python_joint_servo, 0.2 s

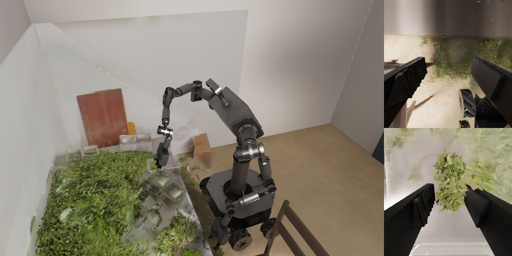R joints 39 92 -16 -45 84 75 83, 700 -8 21, 35 -4 -94, -12 -99 0, 44. L joints 69 101 -102 -81 13 43 -17, 464 444 -338, 35 0 -94, -2 -100 0, 72. Base. Camera 960 1336 1273, -29 -77 -56, -93 36 0
right.servo_j([0.686, 1.614, -0.284, -0.777, 1.458, 1.308, 1.446])
right.gripper.move(0.044)
left.servo_j([1.207, 1.768, -1.776, -1.418, 0.220, 0.754, -0.291])
left.gripper.move(0.072)
base.move(0.000, 0.000, 0.000)

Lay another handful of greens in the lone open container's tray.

right.servo_j([0.702, 1.608, -0.281, -0.800, 1.465, 1.323, 1.453])
right.gripper.move(0.053)
base.move(0.000, 0.000, -0.001)
